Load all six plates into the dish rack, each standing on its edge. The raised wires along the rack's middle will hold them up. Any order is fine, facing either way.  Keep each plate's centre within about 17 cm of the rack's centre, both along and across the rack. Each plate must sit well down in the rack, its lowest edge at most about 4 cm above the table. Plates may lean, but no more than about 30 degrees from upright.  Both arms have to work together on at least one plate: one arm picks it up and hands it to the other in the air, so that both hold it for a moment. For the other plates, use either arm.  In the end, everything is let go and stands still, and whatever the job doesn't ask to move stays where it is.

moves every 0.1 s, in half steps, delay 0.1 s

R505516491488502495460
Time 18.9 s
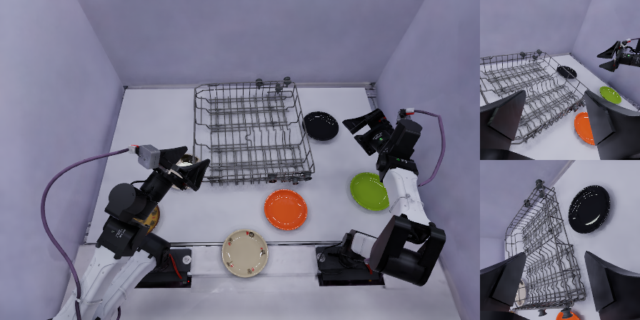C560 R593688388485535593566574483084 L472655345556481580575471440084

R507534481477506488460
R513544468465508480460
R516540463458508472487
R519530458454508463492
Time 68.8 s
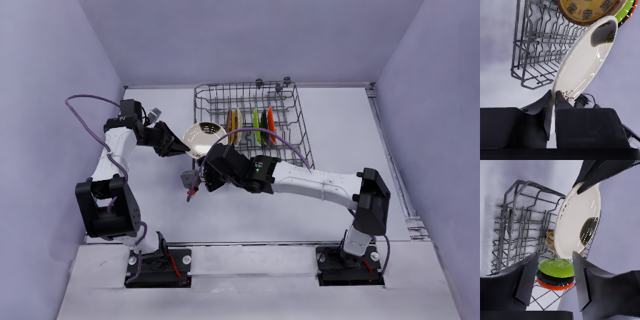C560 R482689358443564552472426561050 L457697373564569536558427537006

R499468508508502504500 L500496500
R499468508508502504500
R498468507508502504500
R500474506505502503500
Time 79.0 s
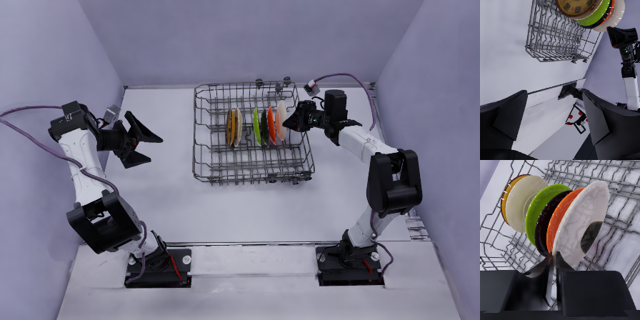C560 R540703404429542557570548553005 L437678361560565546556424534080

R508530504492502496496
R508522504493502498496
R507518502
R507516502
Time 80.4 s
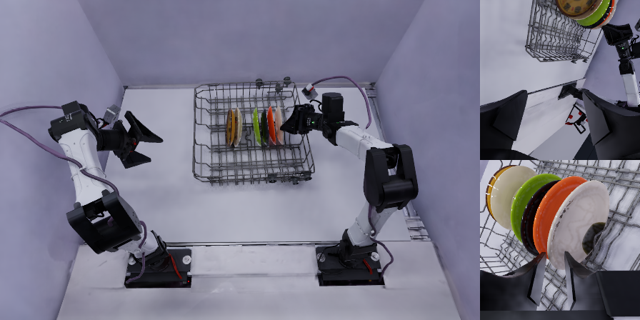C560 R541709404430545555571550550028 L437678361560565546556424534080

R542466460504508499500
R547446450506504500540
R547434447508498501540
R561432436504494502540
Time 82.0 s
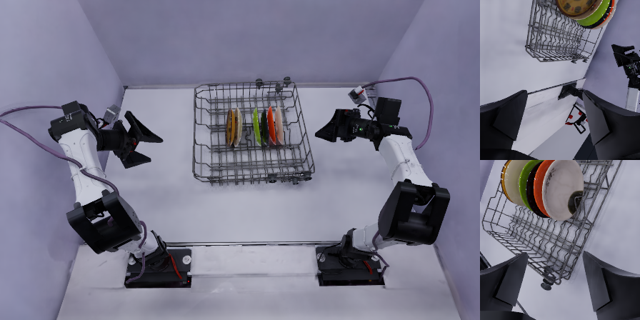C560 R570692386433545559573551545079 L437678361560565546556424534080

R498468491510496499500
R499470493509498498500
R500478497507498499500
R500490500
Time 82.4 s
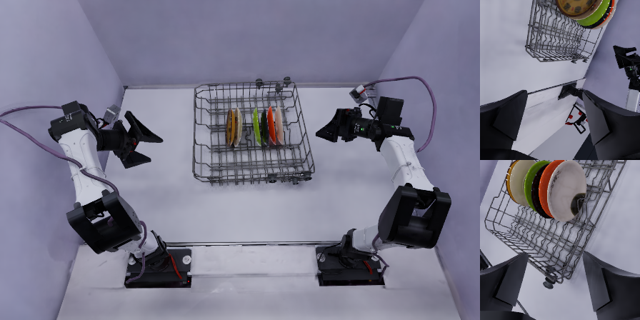C560 R570688385432542560573549548079 L437678361560565546556424534080

R501502502
R501506502
R501506502
R501506502
R501506502
R501506502
R501506502
R501506502
R501506502
R500504500
R500504500
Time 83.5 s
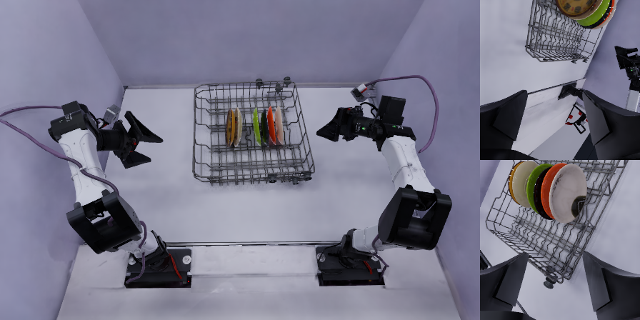C560 R570688385432542560573549548079 L437678361560565546556424534080

hold
hold
hold
hold
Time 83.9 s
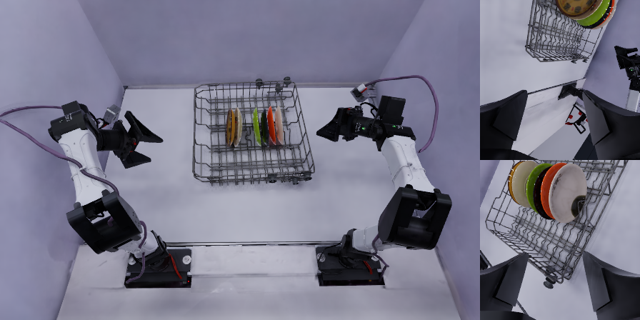C560 R570688385432542560573549548079 L437678361560565546556424534080

hold
hold
hold
hold
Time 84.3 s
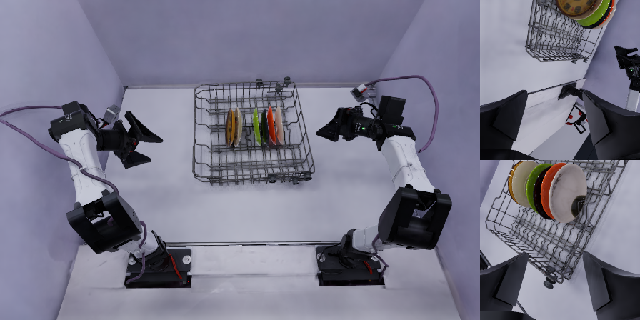C560 R570688385432542560573549548079 L437678361560565546556424534080

hold
hold
hold
hold
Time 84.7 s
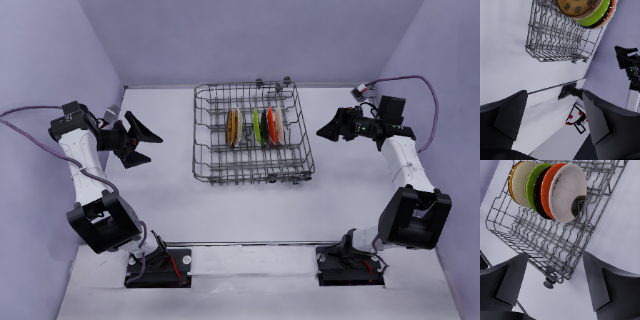C560 R570688385432542560573549548079 L437678361560565546556425534080

done
